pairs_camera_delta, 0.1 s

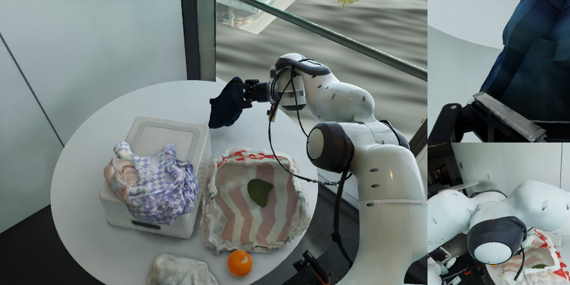R 66 -187 1238, -88 1 48, -33 72 -61, 88. Camera 969, 0 -65 -76

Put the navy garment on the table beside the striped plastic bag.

position x=-3 y=+1 z=+1 rotation rx=+0.0 ry=+0.1 rz=-0.3
